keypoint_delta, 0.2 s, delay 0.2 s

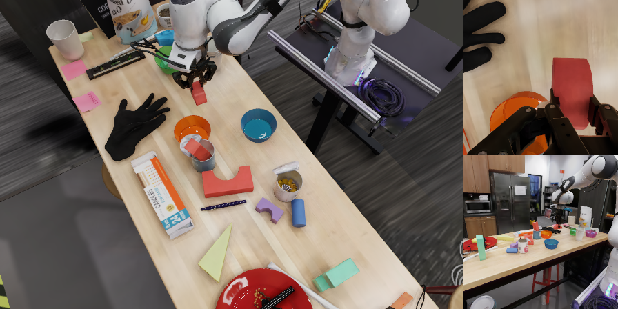R -113 851 666, -2 100 -3, 92 3 39, 30. Camera 976, 0 89 45, 100 0 0

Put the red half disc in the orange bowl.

R485497432533501520480499490
